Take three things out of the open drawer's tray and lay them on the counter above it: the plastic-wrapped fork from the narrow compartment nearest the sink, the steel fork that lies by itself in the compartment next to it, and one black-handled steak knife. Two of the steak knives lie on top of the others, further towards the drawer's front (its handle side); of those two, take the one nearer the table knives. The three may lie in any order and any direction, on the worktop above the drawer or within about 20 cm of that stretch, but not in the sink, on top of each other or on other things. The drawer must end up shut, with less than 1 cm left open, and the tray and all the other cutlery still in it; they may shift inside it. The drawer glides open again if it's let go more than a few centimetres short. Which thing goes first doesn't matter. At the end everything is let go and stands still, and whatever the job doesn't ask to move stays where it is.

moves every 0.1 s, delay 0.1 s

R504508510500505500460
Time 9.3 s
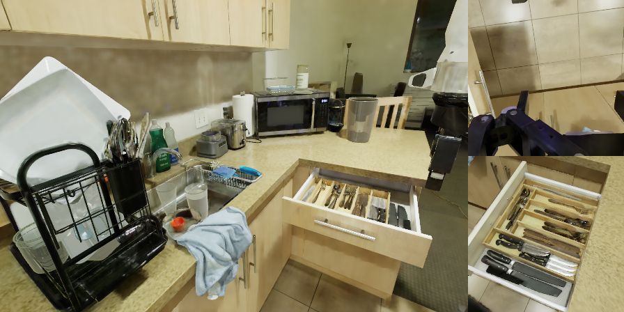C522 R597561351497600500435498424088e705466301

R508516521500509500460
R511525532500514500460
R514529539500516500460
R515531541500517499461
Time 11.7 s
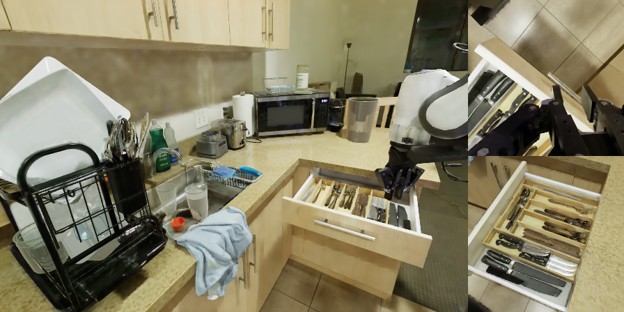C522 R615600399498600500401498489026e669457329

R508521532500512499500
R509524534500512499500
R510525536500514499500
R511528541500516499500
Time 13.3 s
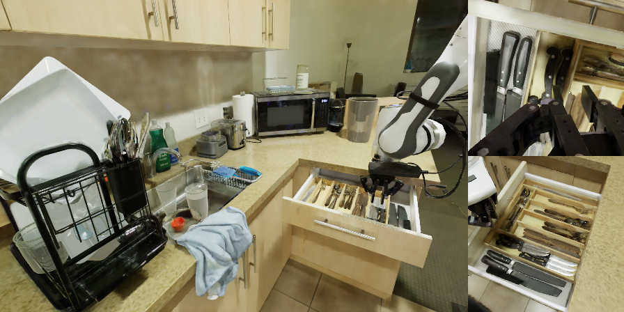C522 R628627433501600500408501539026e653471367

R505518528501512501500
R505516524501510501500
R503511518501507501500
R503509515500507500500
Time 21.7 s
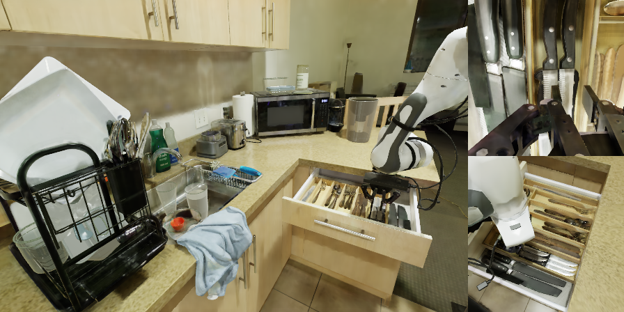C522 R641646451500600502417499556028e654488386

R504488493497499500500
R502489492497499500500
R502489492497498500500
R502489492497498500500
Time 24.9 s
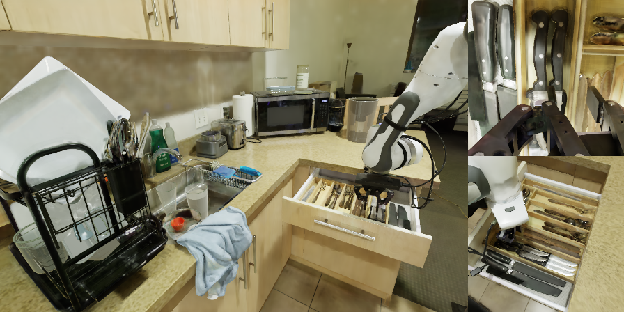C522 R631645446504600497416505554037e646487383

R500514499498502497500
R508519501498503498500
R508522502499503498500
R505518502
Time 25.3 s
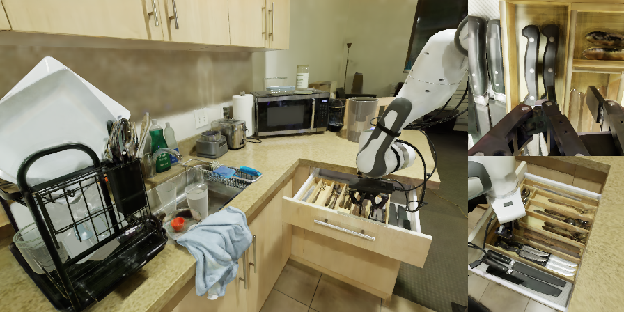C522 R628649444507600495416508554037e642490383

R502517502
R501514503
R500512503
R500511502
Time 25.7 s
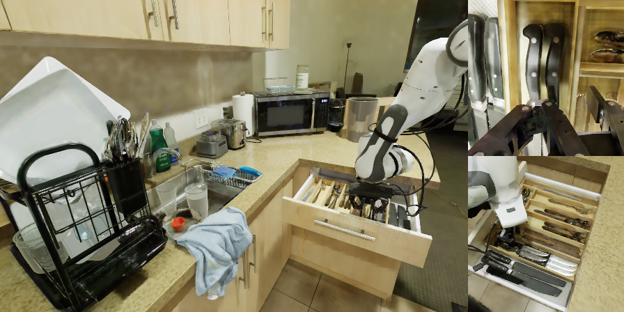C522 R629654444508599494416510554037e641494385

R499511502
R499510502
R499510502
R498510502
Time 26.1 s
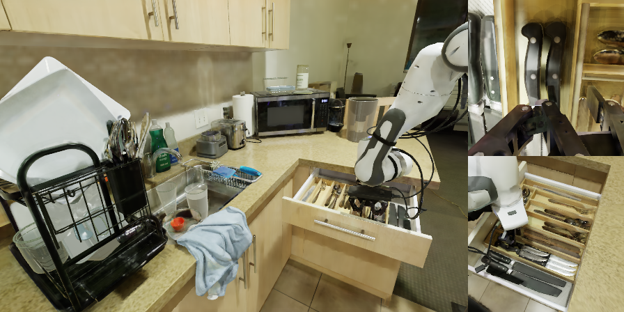C522 R630657444509599494416510554037e640496386

R498508501
R498505501
R498504501
R498504501
R498504501
R498504501
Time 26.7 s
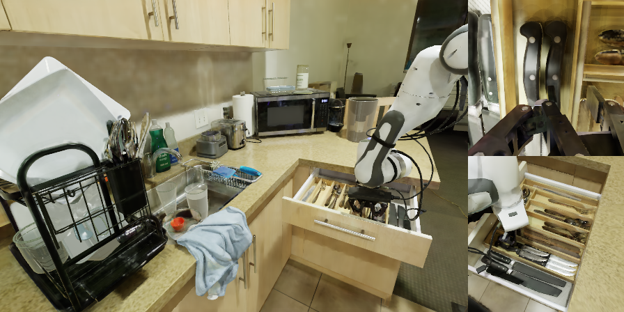C522 R630658444509599495416510554037e640497387

R498504500
R498504500
R499504499
R499504499
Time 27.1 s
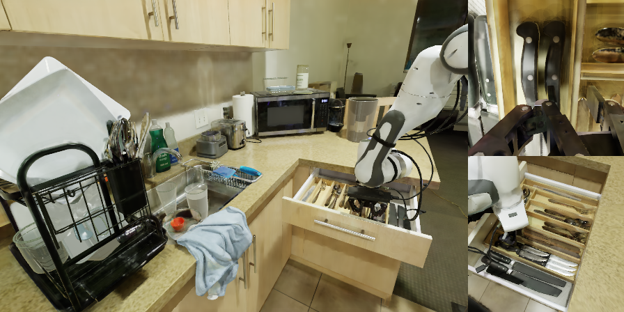C522 R629658445508600495417509556037e640497387

R499504499
R499504499
R499504499
R500504498
R502504497
R503504496500499500505
R504505495500499500505
R505505495500499500511
R506506494500499500507
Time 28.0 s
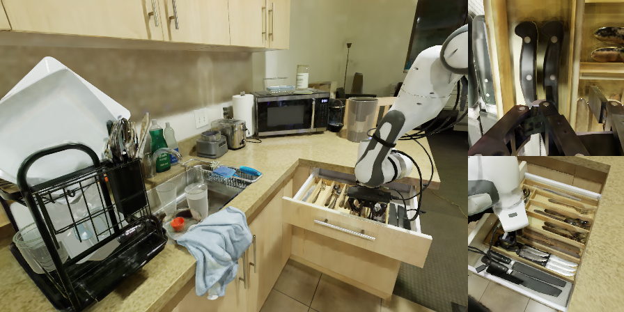C522 R629658445507600495418509556042e641497387

R506506494500499500511
R506505493499499500506
R506506493499499500511
R506505493499499500506
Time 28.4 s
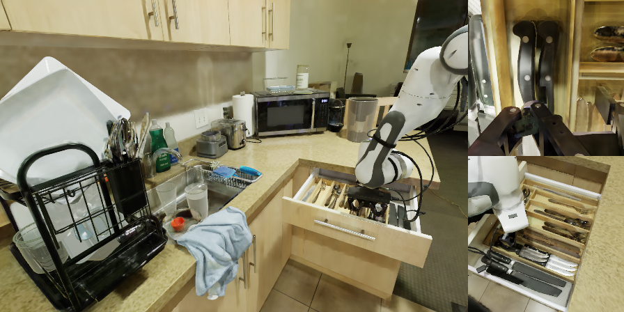C522 R629658445507600496418508556054e641498388

R506506493500499500511
R505505493500498501506
R505505493500498501511
R505505493500498501506
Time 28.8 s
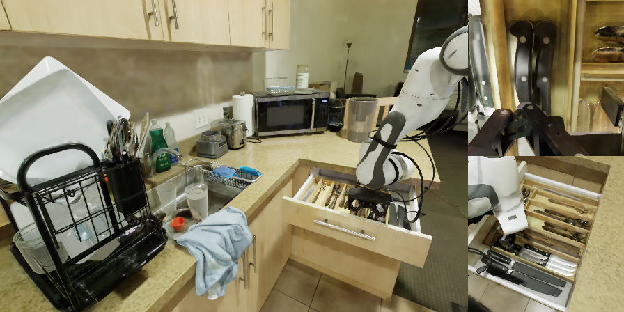C522 R629659445506600496418507557066e642498388

R505505493500498501505
R505503494
R502495496
R500486497
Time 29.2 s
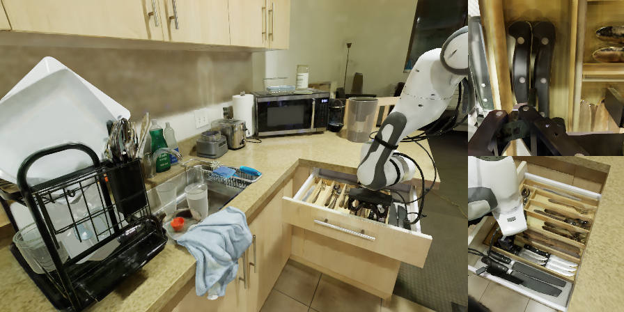C522 R629660445505600497418506557072e642498389

R500473497501497502500
R500461497502497504500
R508457499502497504500
R517457501502498504500
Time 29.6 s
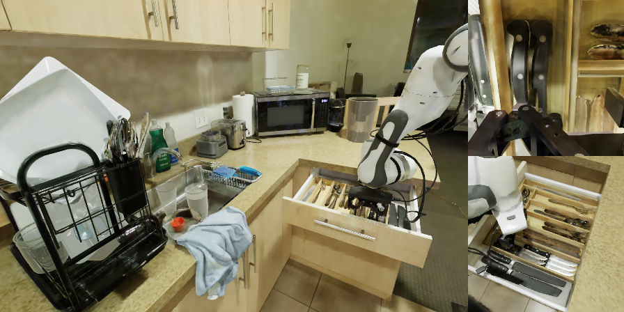C522 R629657446503600499418504557072e644496388

R524463502501498503460
R525470501500498502460
R521476499499498502460
R516479497499497501470
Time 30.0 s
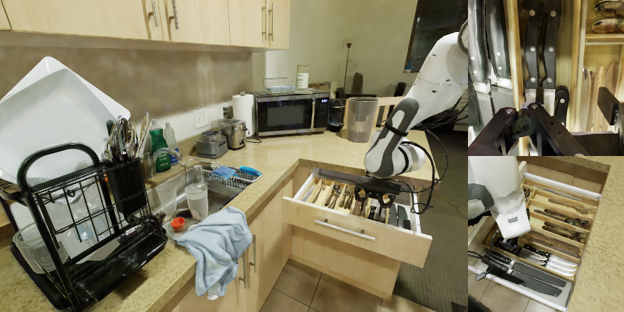C522 R636649449501600501418501558054e649490387

R511481496499497501480
R508483495499497501489
R507483495498497501500
R508484495498497500500
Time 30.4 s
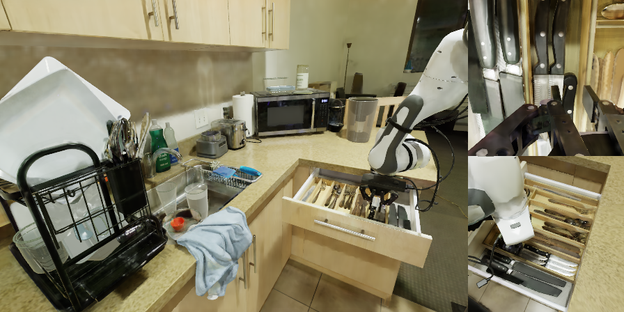C522 R640648450501600501418500557028e652489387

R508484496498498500500
R509484496498498500500
R507485495498497500500
R506485494498497500500
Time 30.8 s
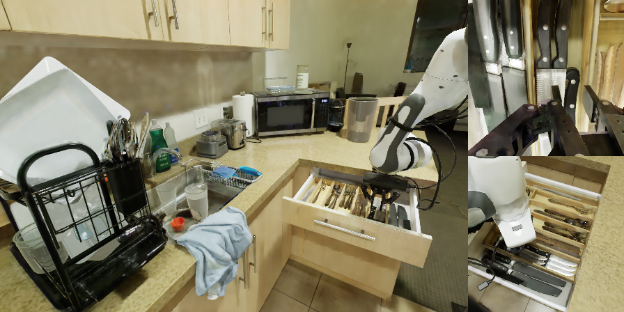C522 R641647451500600502418499558028e653489387

R504486493498497500500
R502486492498497500500
R502486492498497500500
R502486492498498500500
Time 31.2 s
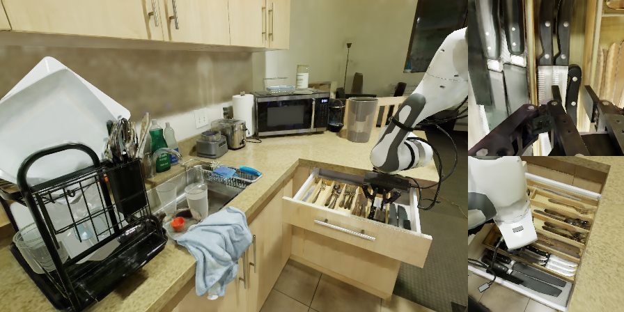C522 R642647452500600502418499557028e654488386

R501487493
R501490495
R501494497
R502499498
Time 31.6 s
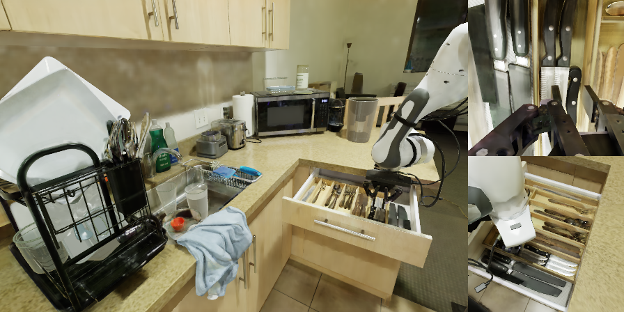C522 R642643450500600500417500556028e655486385

R502502500
R501504501
R500503502
R499503502
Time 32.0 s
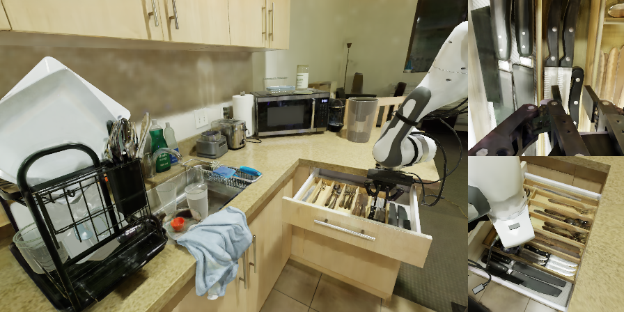C522 R643643449500600500417500556028e655485384

R499503502
R499503502
R499503502
R499503502
R499503502
R498502503
R498501503
R499501503
R499500502
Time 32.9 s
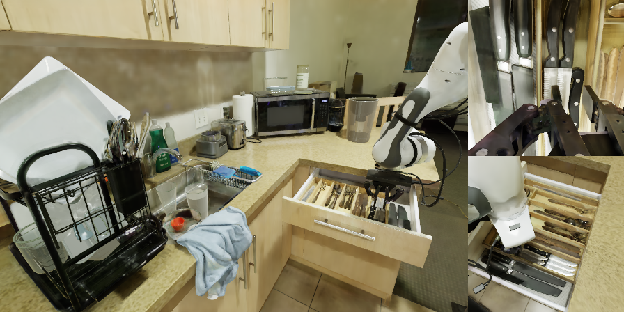C522 R643643449500600500417500556028e655485384

hold
hold
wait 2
R501510500500500500505
R502519499500500500505
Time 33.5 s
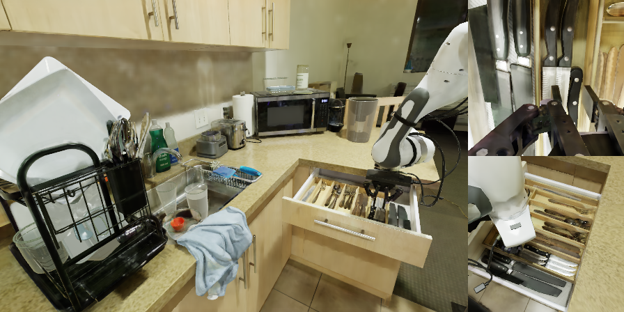C522 R642643450500600500417500556028e654486385

R501528500
R500533501
R498531503
R496526505
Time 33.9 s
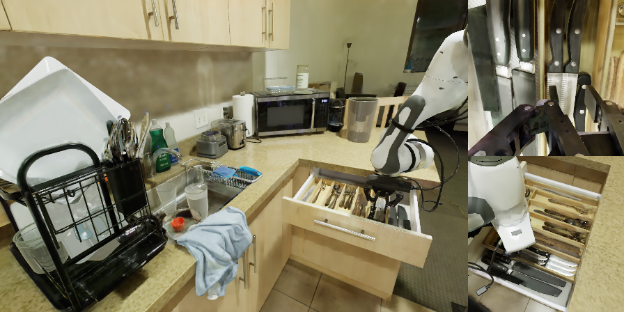C522 R644650449501600499417502556033e653490388

R494520505
R493515506
R495512503
R496509503
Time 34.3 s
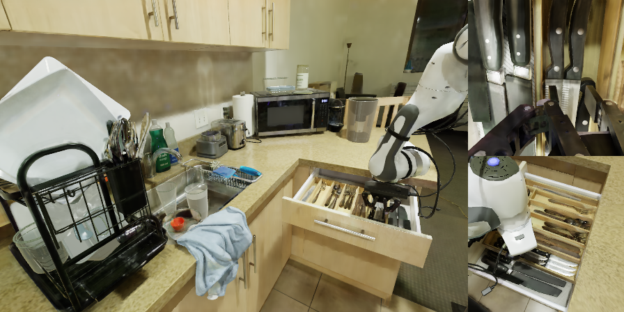C522 R643656450502600499417502556033e652495391

R494506497
R491504491
R491502491
R490501488
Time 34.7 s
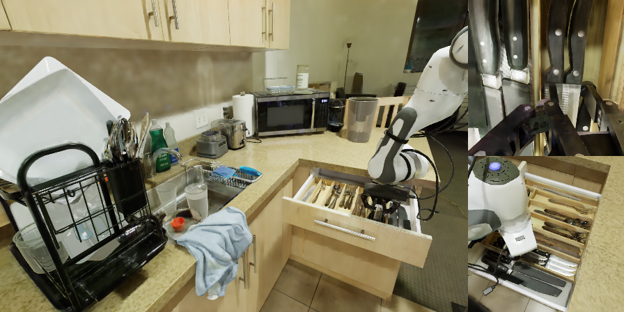C522 R642658449502600499417502556033e652497392

R490500486
R490500483
R491500484
R490500483
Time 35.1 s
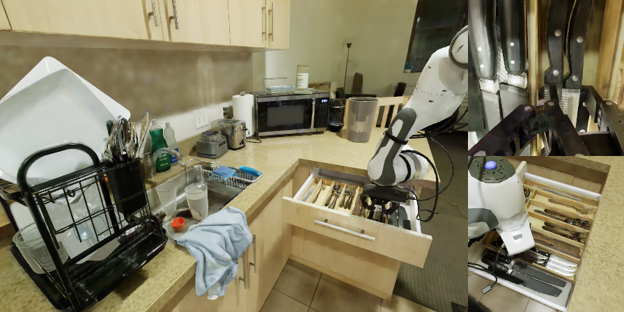C522 R641658449501600500417501555033e651496391

R490500482
R489500481
R489500480
R490500482
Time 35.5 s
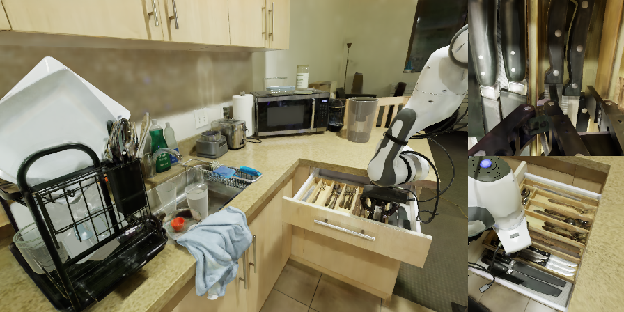C522 R640658447501600500416501555033e650496391

R492500485
R494500487
R495500489
R495500489
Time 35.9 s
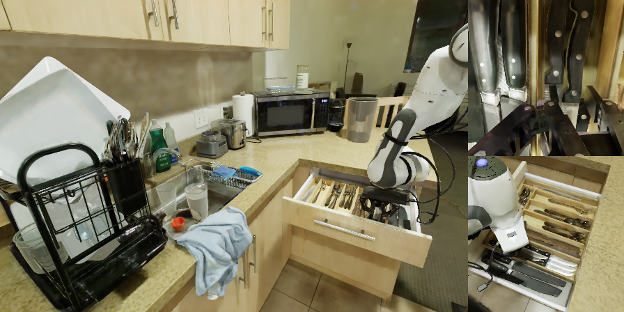C522 R639658445501600500416501554033e649496390

R495500489
R496500490
R496500490
R496500490
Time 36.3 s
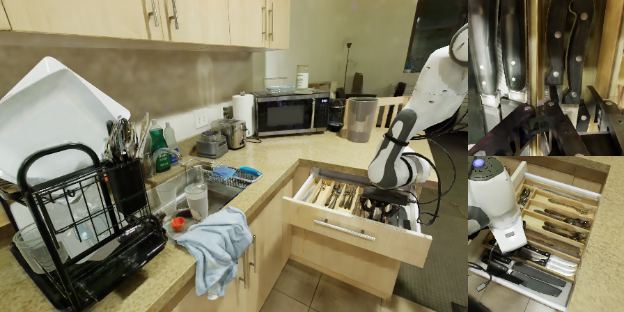C522 R639658445501600501417500555033e649496390

R496500491
R496500491
R496500491
R495500491
R495500491
R495500491
R495500491
R495500491
R495500491498500501467
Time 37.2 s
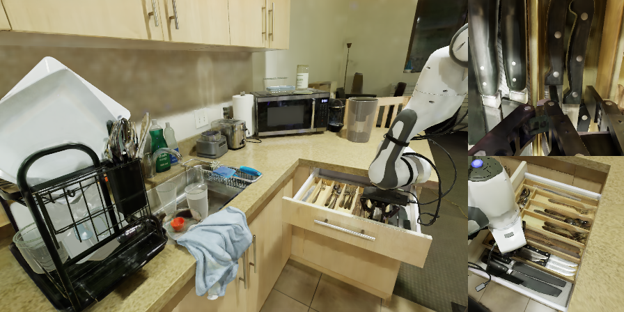C522 R639658445501600502417500556033e649496390

R495500491498500501467
R495500491498500501470
R495501491497500501480
R495501491497500501481
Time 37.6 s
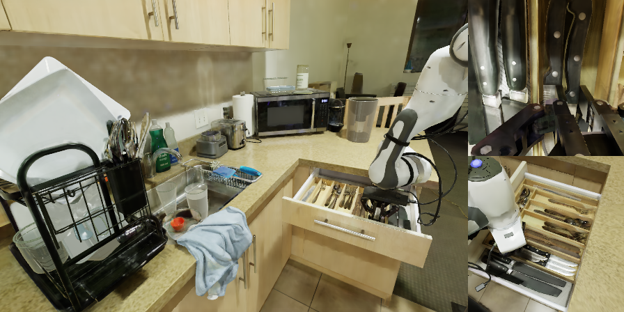C522 R639658445501600502417500556019e649495390

R495501491497500501481
R495501491497500501481
R495501491
R495501491
R495501491
R495501491
R496490493
R497479494
R499467496
R500457499
R504446505
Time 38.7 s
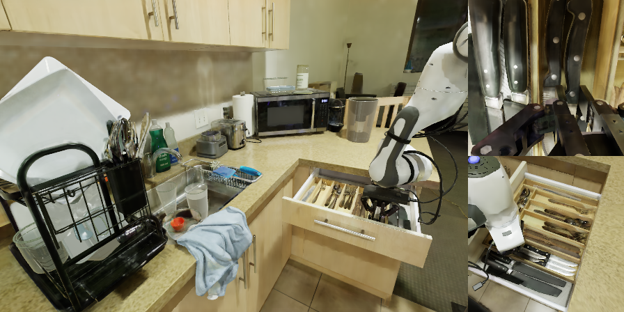C522 R638655443500600501417500556019e650493388

R508439510
R512432511
R514427512
R513434510
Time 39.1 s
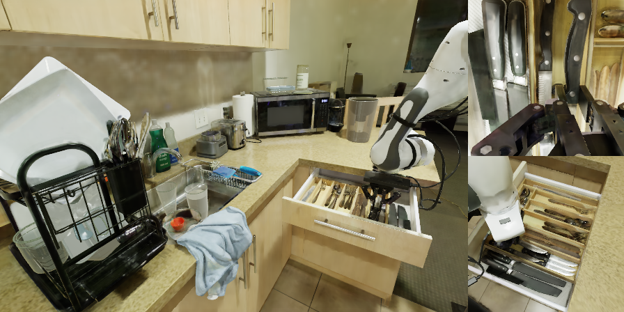C522 R638641445499600500418499557019e653483381

R512442508
R511461504500497498490
R510476503500497497490
R510487502500498497490
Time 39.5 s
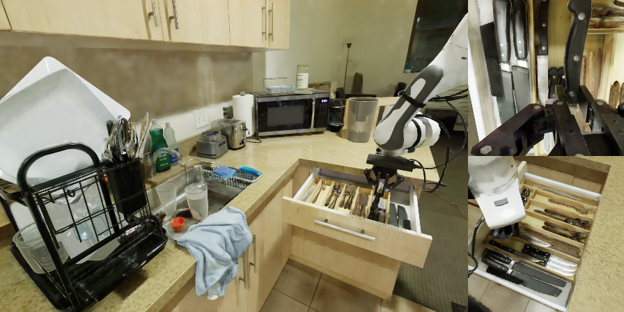C522 R638627447498600500418498557019e656475373

R509491503500498497490
R509492505500498497490
R509491507500498497490
R507491507
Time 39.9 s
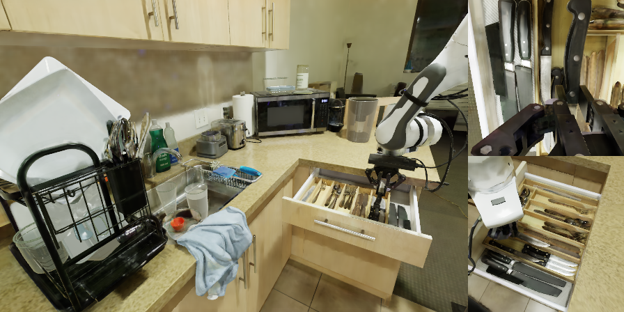C522 R640626446499600500417499556019e656474372

R504492506
R501495505
R499499503
R499501501
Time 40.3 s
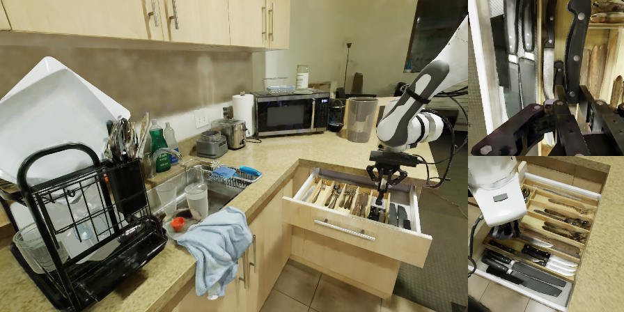C522 R641624448501600500417501555019e656473371

R499503500
R500503500
R500503501
R500503501
R500503501
R500503501
R500502501
hold
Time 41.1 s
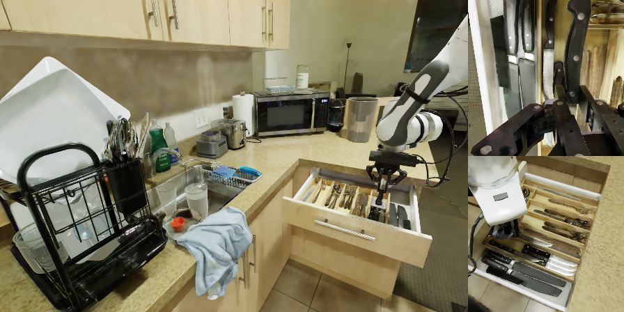C522 R641624448501600499417501555019e656473371

hold
hold
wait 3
R509493510
R517485520
